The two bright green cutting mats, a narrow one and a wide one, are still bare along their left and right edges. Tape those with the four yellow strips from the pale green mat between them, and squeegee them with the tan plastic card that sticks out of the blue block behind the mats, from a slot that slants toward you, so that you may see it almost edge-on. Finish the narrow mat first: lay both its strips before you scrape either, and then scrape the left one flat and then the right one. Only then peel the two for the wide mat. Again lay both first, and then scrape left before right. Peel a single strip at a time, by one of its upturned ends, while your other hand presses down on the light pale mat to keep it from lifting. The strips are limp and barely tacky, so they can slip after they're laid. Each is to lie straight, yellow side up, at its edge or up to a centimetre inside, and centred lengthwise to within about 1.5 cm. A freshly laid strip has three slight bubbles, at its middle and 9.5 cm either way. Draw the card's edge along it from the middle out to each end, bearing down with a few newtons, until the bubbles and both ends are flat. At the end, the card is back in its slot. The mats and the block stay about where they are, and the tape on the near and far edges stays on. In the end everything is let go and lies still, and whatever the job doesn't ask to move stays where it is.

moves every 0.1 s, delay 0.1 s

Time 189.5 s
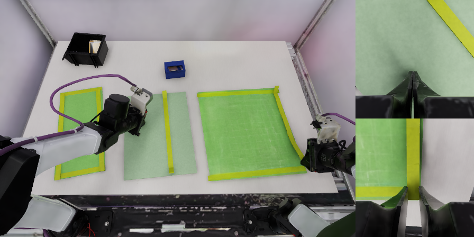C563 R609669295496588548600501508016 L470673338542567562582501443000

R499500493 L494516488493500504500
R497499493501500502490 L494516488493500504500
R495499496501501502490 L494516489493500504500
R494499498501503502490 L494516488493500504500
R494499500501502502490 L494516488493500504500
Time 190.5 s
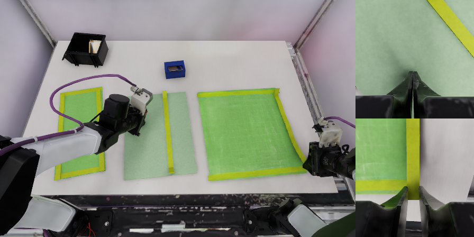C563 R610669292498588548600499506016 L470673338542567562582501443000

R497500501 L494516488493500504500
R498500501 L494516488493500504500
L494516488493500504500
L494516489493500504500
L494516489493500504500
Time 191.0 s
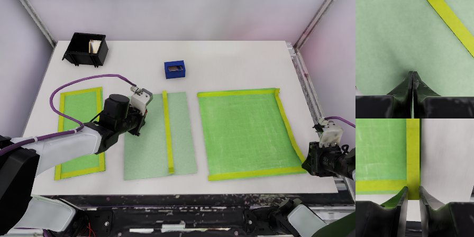C563 R609669292497588548600501505016 L470673338542567562582501443000

L494516488493500504500
L494516488493500504500
L494516488493500504500
R502500500500494500490 L494516488493500504500
R504500500501488499490 L494516488493500504500
R505499499501489499490 L494516488493500504500
R507495500502492498490 L494516488493500504500
R508492501503497497490 L494516488493500504500
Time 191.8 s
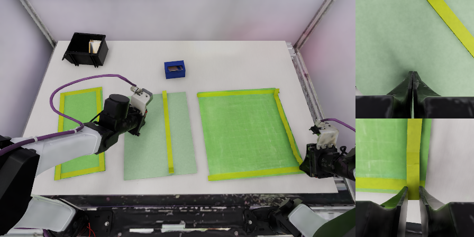C563 R608671292490588546599505512016 L470673338542567562582501443000

R507492502502500496490 L494516488493500504500
R505492501502504497490 L494516488493500504500
R504492501502508496490 L494516488493500504500
R504493501502508497490 L494516488493500504500
R504496500501506497490 L494516488493500504500
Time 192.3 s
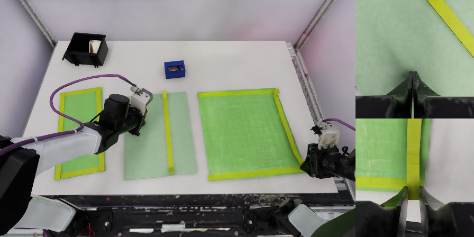C563 R608670292491587548599504511016 L470673338542567562582501443000

R504500499499504498490 L494516488493500504500
R504501498499503498490 L494516489493500504500
R504501498499502497490 L494516488493500504500
R505501498499502497490 L494516488493500504500
R505501499499501497490 L494516489493500504500
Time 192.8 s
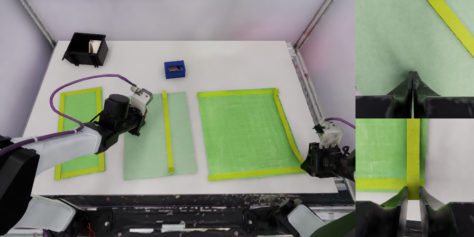C563 R608669292493587549600504507016 L470673338542567562582501443000

R504500500 L494516489493500504500
R503499500 L494516488493500504500
L494516488493500504500
L494516489493500504500
L494516488493500504500
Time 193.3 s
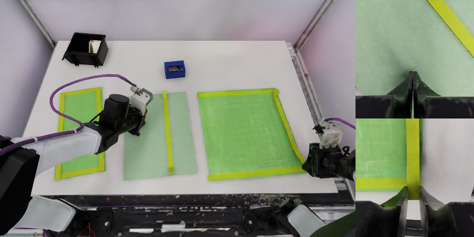C563 R609669292496588548600501506016 L470673338542567562582501443000

L494516488493500504500
L494516488493500504500
R500500500500500500521 L494516488493500504500
R500500500500500500521 L494516488493500504500
R499501500500500500518 L494516488493500504500
L494516489493500504500
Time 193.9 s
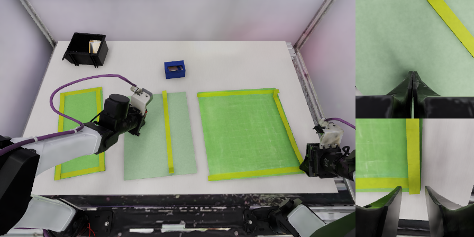C563 R609669292496588548600501506035 L470673338542567562582501443000

L494516488493500504500
L494516488493500504500
L494516488493500504500
R500489501 L494516489493500504500
R500478500 L494516488493500504500
R497461500 L494516488493500504500
R495446501 L494516488493500504500
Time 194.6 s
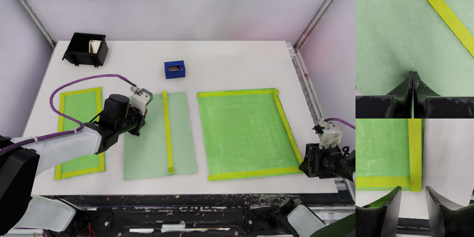C563 R608667291496588548600501506036 L470673338542567562582501443000

R480456501498500500500 L494516488493500504500
R463475497494500502500 L494516488493500504500
R453493493491501504500 L494516488493500504500
R453501490490504504500 L494516488493500504500
R456505489489507504500 L494516488493500504500
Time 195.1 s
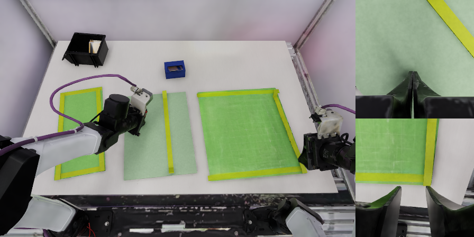C563 R599654295496587549599497513036 L470673338542567562582501443000

R455508489489508503500 L494516488493500504500
R470507490491509502500 L494516488493500504500
R472507491491510501500 L494516488493500504500
R472506492491510500500 L494516489493500504500
R463506493491508499500 L494516488493500504500
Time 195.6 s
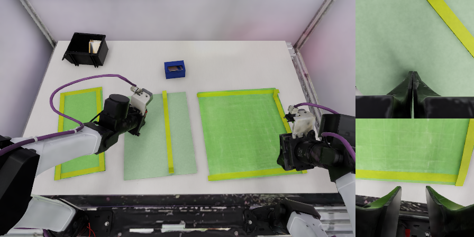C563 R583655293494591542599500513036 L470673338542567562582501443000

R473505494492507500500 L494516488493500504500
R476505495492510499505 L494516488493500504500
R475505497492511498505 L494516488493500504500
R464504498492508497500 L494516488493500504500
R474500500496507498500 L494516488493500504500
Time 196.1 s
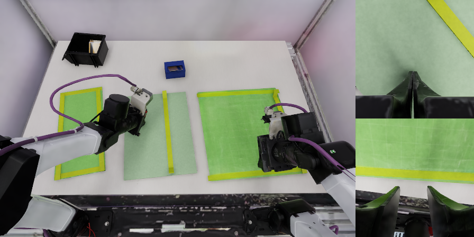C563 R568658291493594533599502515040 L470673338542567562582501443000

R475495505498510498500 L494516488493500504500
R472493508499510498500 L494516488493500504500
R461493509498507498500 L494516489493500504500
R471494508499506498500 L494516488493500504500
R472496508499508498500 L494516488493500504500
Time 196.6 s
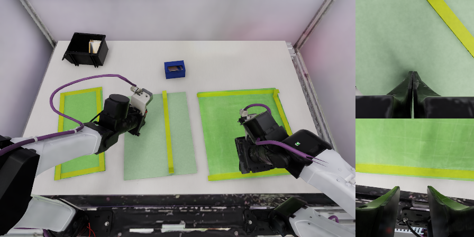C563 R554660289495597525599502514040 L470673338542567562582501443000

R469494509500508499500 L494516488493500504500
R458494510499505499500 L494516488493500504500
R468496509499505499500 L494516488493500504500
R469496509499506499500 L494516488493500504500
R467496509499506499500 L494516489493500504500
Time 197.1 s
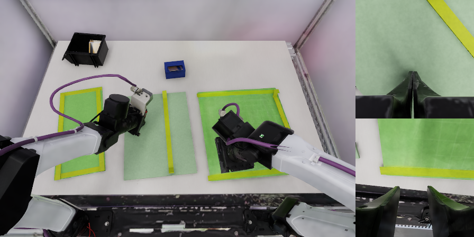C563 R541661289497598519599501512040 L470673338542567562582501443000

R457496509498504499500 L494516488493500504500
R468497507498503498500 L494516488493500504500
R469498506498504498505 L494516488493500504500
R467497505497504498505 L494516488493500504500
R458497505496503498500 L494516488493500504500
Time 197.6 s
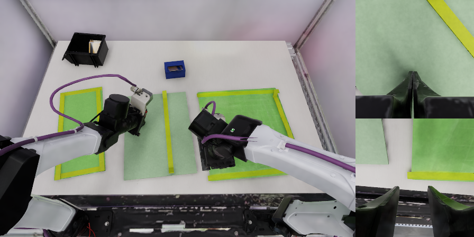C563 R527661291497599516600501510043 L470673338542567562582501443000

R468498503497502498500 L494516488493500504500
R470499501496503498500 L494516488493500504500
R469499499495503498500 L494516488493500504500
R458499501494502498500 L494516488493500504500
R468500500495501498500 L494516488493500504500
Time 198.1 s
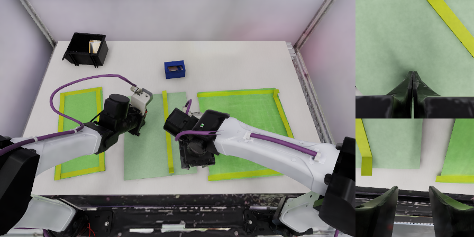C563 R515661292498599513600501509045 L470673338542567562582501443000

R471502498494502497500 L494516488493500504500
R473503497494502497500 L494516488493500504500
R467503499493502497500 L494516488493500504500
R475504498494501498500 L494516488493500504500
R488510496496501497500 L494516488493500504500
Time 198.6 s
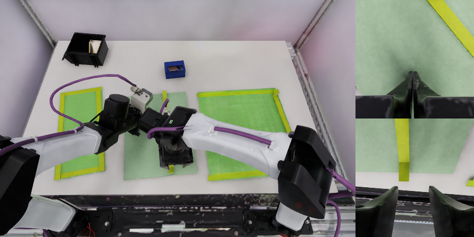C563 R498664292497600507600502509045 L470673338542567562582501443000

R499513496497502497500 L494516488493500504500
R500515497498502497500 L494516488493500504500
R501519496498501497500 L494516488493500504500
R502520496498501496500 L494516488493500504500
R502519496498500496500 L494516488493500504500
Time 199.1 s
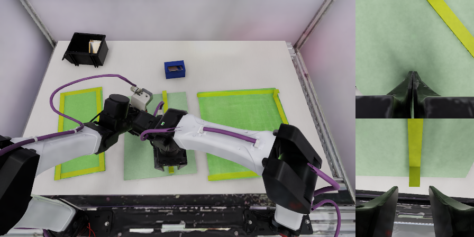C563 R495667291497600505600502508045 L470673338542567562582501443000

R502517497499501497500 L494516488493500504500
R502516498499501497500 L494516488493500504500
R503516498499501497500 L494516488493500504500
R502514499499500497500 L494516488493500504500
R503512498499500497500 L494516488493500504500
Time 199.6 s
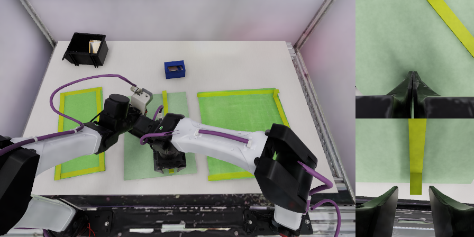C563 R495671291497600505600502508045 L470673338542567562582501443000

R504510498498500497500 L494516489493500504500
R505508498498500496500 L494516488493500504500
R505507498498500496500 L494516488493500504500
R506507498498500496500 L494516488493500504500
R505506498499500496500 L494516488493500504500
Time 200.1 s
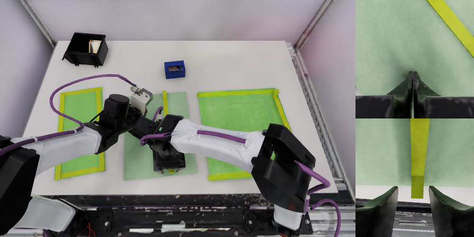C563 R494672291497600505600503508045 L470673338542567562582501443000

R505505498499500497500 L494516488493500504500
R505503499 L494516488493500504500
R504501499 L494516488493500504500
R503500499 L494516488493500504500
R503500500 L494516488493500504500
R502500500 L494516489493500504500
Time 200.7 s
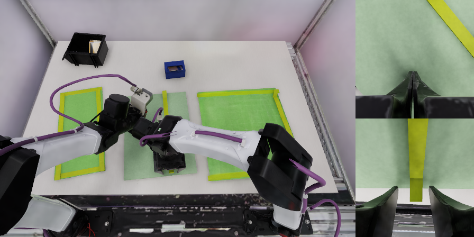C563 R495673291499600504600501508045 L470673338542567562582501443000

L494516488493500504500
L494516488493500504500
L494516488493500504500
L494516488493500504500
R500500501500500500461 L494516488493500504500
R500500501500500500461 L494516488493500504500
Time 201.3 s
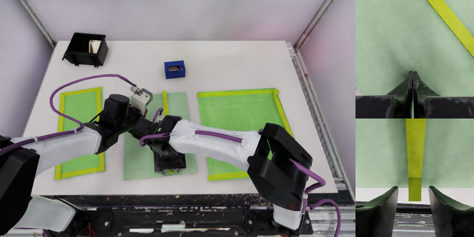C563 R495673290499600504600501508039 L470673338542567562582501443000

R500500501500500500473 L494516488493500504500
R499500501500500500491 L494516488493500504500
R499500501500500501491 L494516488493500505500
R499500501500500501491 L494516488493500505500
R499495501 L494516488493500504500
R499490500 L494516488493500504500
R499480504503500501490 L494516488493500505500
R498470508506500501490 L494516488493500505500
R497453517513500502490 L494516488493500504500
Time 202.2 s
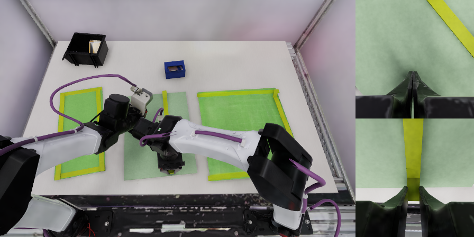C563 R496673290500600504600499508016 L470673338542567562582501443000

R497438525520500503490 L494516488493500504500
R496428537527500504490 L494516488493500505500
R496421545531500505490 L494516488493500505500
R496420548531499505490 L494516488493500504500
R497424552532499504490 L494516488493500504500
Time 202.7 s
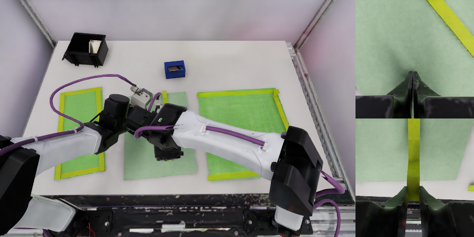C563 R494657300500597524600499507016 L470673338542567562582501443000

R497427555532499503490 L494516488493500504500
R498427558533499504490 L494516488493500505500
R500441545525500504490 L494516488493500505500
R500440546526500504490 L494516488493500504500
R500435551528501505490 L494516488493500504500
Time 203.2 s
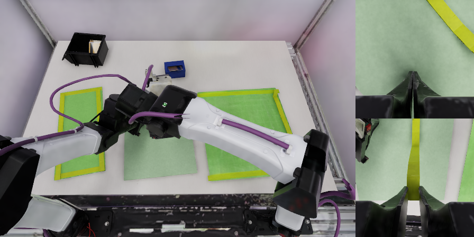C563 R492639315498586552600497509016 L470673338542567562582501443000

R499442543524501505490 L494516488493500504500
R498438551525501506490 L494516488493500505500
R498437556525501506490 L494516488493500505500
R496433567526501506490 L494516488493500504500
R496446555521501505490 L494516488493500504500
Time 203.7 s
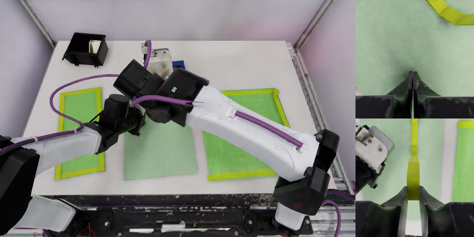C563 R491624329495572569599498510016 L470673338542567562582501443000

R495448557520501504490 L494516488493500505500
R501451546516501502490 L494516488493500505500
R504445545515501503490 L494516488493500504500
R519443539513501502490 L494516488493500504500
R535445533510502501490 L494516488493500505500
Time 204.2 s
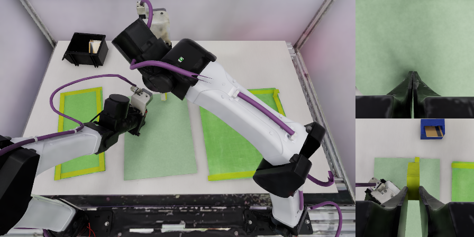C563 R489608347492559580600500510016 L470673338542567562582501443000

R546459525507502499490 L494516488493500505500
R548472521505501500490 L494516488493500504500
R537484512503499500490 L494516488493500504500
R535477510505498504490 L494516488493500505500
R534464512509497507490 L494516488493500504500
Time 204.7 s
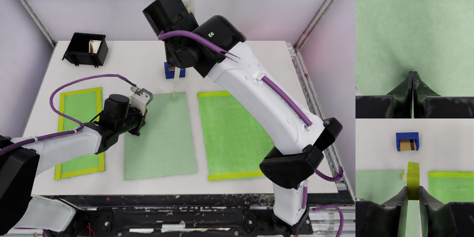C563 R506605356500559581600493505016 L470673338542567562582501443000

R529463511509497508490 L494516488493500504500
R529463513510498508490 L494516488493500504500
R525465513510498508490 L494516488493500505500
R522471511509497507490 L494516488493500504500
R520472510508497507490 L494516488493500504500
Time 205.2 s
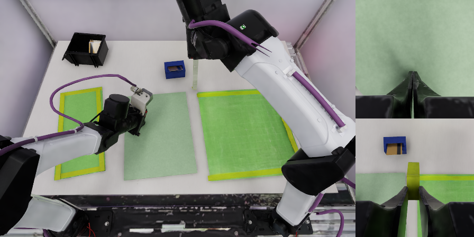C563 R518602359499559581600495505016 L470673338542567562582501443000

R516470508509498507490 L494516488493500505500
R513469507509498506490 L494516488493500505500
R510470505509498506490 L494516488493500504500
R509470505509498506490 L494516488493500504500
R510471505509498506490 L494516488493500505500
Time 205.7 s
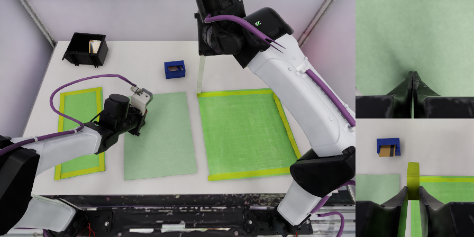C563 R524602362498559581600495506016 L470673338542567562582501443000

R510470505509498506490 L494516488493500505500
R509470504510498506490 L494516488493500504500
R507470504510499506490 L494516488493500504500
R505470503510499506490 L494516488493500505500
R502470503509499506490 L494516488493500505500
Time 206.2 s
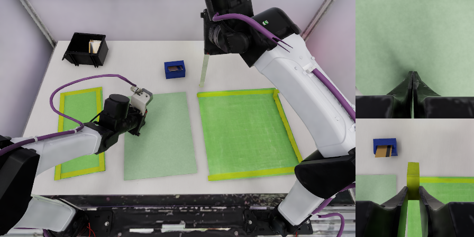C563 R527602363498559581600496506016 L470673338542567562582501443000

R502470503509499506490 L494516488493500504500
R502470502509499505490 L494516488493500504500
R502470503509499505490 L494516488493500504500
R502472502509499505490 L494516488493500505500
R501476502508499504490 L494516488493500505500
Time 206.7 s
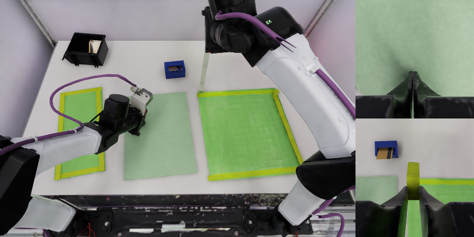C563 R527600363496557582600497506016 L470673338542567562582501443000

R500485502505499503490 L494516488493500504500
R499497502 L494516488493500504500
R498507502 L494516488493500505500
R498509502 L494516488493500505500
R499509501 L494516488493500504500
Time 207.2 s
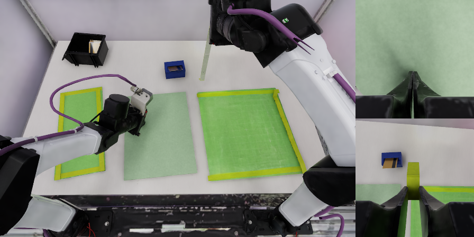C563 R528592363493550586600501507016 L470673338542567562582501443000

R499509501 L494516488493500504500
R499509501 L494516488493500505500
R499509502 L494516488493500505500
R499509501 L494516488493500504500
R499507501 L494516488493500504500
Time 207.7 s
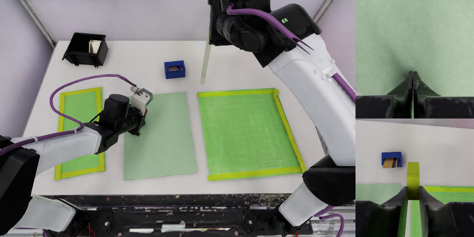C563 R527593363493550586600501507016 L470673338542567562582501443000

R500504500 L494516488493500505500
R501502499 L494516488493500505500
L494516488493500504500
L494516488493500504500
L494516488493500505500
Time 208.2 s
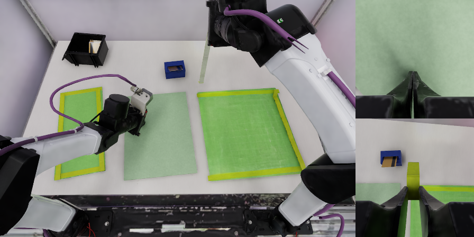C563 R527595364494552585600500507016 L470673338542567562582501443000

L494516488493500505500
L494516488493500504500
L494516488493500504500
R501507499 L494501488493500505500
R503516499 L494486488493500505500
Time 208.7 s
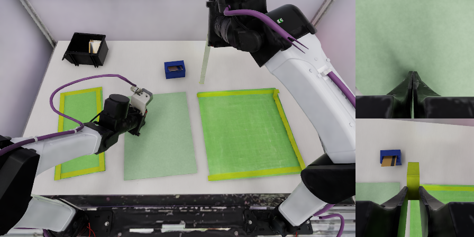C563 R527595364494552585600500507016 L470673338542567562582501443000

R503514499 L494486489493500505500
R503505495503501502490 L493472489495500504500
R503493493507501504490 L496456495
R502487493508501505490 L498456501
R502488486507501505490 L493448502503497500514
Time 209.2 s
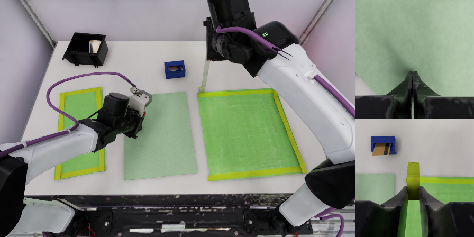C563 R528607362496558581600496507016 L468673332538575554582499443000

R500489481506501505490 L486448497501493501509
R500492480505501504490 L483455495500493502507
R498495474503501504490 L477453492499490502506
R495496472503501504490 L473455489498488502508
R497500470502502504490 L470457486497486503507
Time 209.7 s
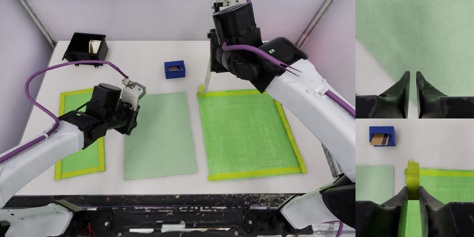C563 R530611354495559581600497508016 L463660330534577553585499447012

R498505467501503503490 L467455484497485503510
R499508466501503503490 L466454483497485504510
R500510466501504503490 L467457482497486504508
R500513466500504503490 L467458481496486504511
R501514468500504504490 L467460479496486504510
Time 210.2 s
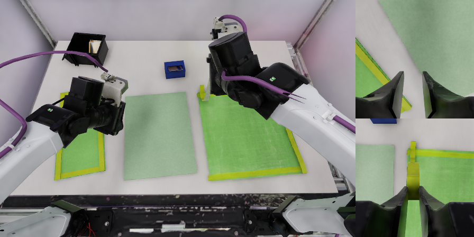C563 R530618341494563577599497510016 L452649323523583551592498461027

R501518467500504503490 L466459479496486504507
R501511477501504503490 L474466484498489504500
R500511478501504503490 L484474489500493503500
R499513478501504503490 L492481494502496502500
R501521470499504503490 L495484497503498501500
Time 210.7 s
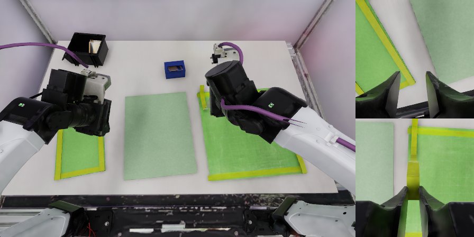C563 R530627329495567574600498509016 L444642318514587547596499472035

R500514477500503503490 L496483501505498500500
R500514479500504503490 L497482502506498500500
R501517479500504503490 L497482503506498500500
R501526472498504502490 L498486503505498500500
R500518478499503502490 L499493502
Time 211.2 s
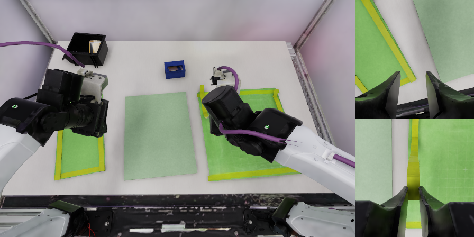C563 R530637318495572569600498509016 L443638317513586549596501473035

R500517481499504502490
R500520482499504502490 L500503500
R502529476497504501490 L501503500
R501521482498504501490 L501502500
R500522485498504502490 L501503500
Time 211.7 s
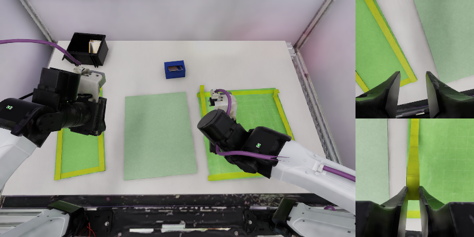C563 R531649309496577563600498510016 L443637317513585551597501474035

R499524487497504503490 L501502500
R499532483495503502490 L500502500
R498534479493502501490 L501502500
R495531480492502502490 L500502500
R495529481492501502490 L501502500
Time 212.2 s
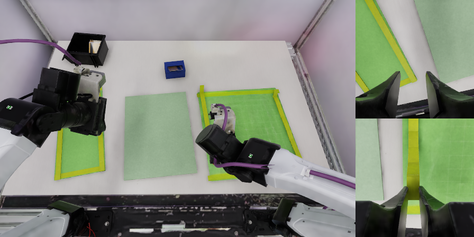C563 R532659302498581558600498507016 L443637317513585551597501474035

R496520487494502502490
R496515487495501502490
R495511487496501502490
R497512485496501501490
R498512485496501500490
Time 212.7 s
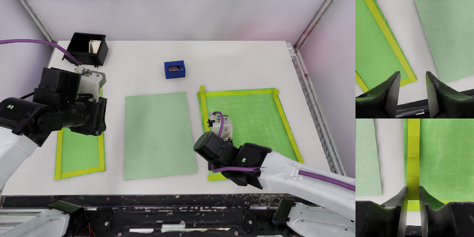C563 R531666298497585552600500507016 L443637317512585550597501474035

R499510486497501500490
R500509486497501499490
R501507486
R501506486
R503506486497501499490
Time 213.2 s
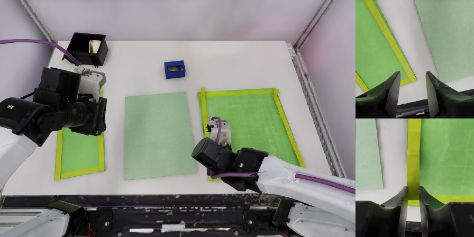C563 R530668294496586550600501507016 L443637317512585550597501474035

R504505489498501498490
R505504492498501498490
R505503493
R505503493
R505503493
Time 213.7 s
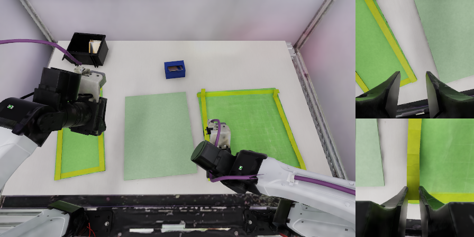C563 R530668293495587550600501507016 L443637317512585550597501474035

R505503493
R505503494
R504501497
R502500499
hold
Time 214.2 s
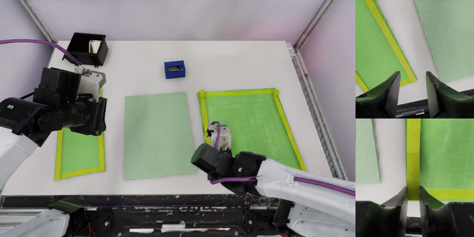C563 R531669291497588548600500506016 L443637317512585550597501474035

hold
hold
R499499501
R499498501
R499498501
R500499502
R500499502
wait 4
R501499500
R502499499501498500490
R502499497
R502501495
R502502494
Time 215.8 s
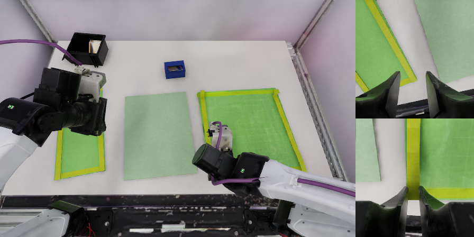C563 R531668291496587549600501507016 L443637317512586550597501474035

R502503493
R502503495500501499490
R502503496500503499490
R503503497499503499490
R503503498
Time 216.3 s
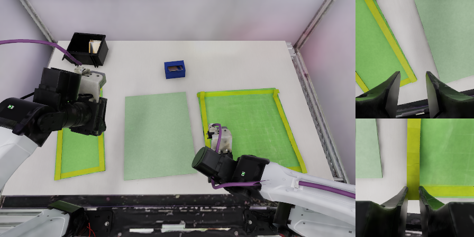C563 R530668289495587549600501507016 L443637317512586550597501474035

R503503498
R503503498
R503502499
R502502499
R502502499
